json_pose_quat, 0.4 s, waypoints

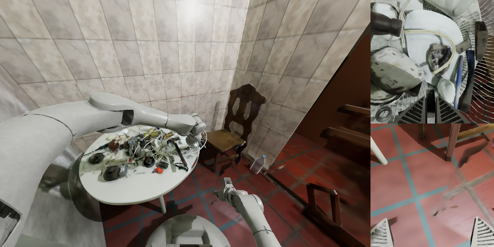R 422 -244 -202, 49 -2 -87, -1 -100 2, 119. L 623 -27 90, 48 -2 -88, 46 -85 27, 12. Base. Camera 47 24 650, 84 0 -54, 1 -100 1
{"right": {"position": [0.422, -0.244, -0.202], "rotation": [0.009, 0.967, -0.002, 0.253], "gripper": 0.119}, "left": {"position": [0.623, -0.027, 0.090], "rotation": [0.076, 0.932, 0.267, 0.235], "gripper": 0.012}, "base": [0.000, 0.000, 0.000]}

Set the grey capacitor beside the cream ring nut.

{"left": {"position": [0.615, 0.010, 0.144], "rotation": [0.099, 0.951, 0.208, 0.207], "gripper": 0.006}}
